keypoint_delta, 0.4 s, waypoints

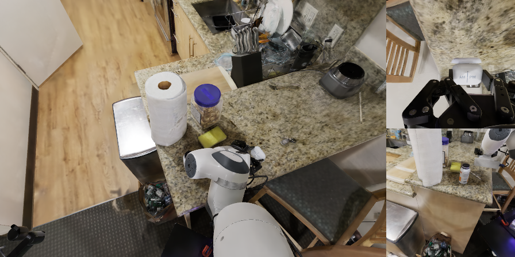R 249 723 328, 75 56 36, -43 -1 90, 57. Camera 804, 0 85 53, 100 0 0

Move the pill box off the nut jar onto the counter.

R493532497493478545524481472
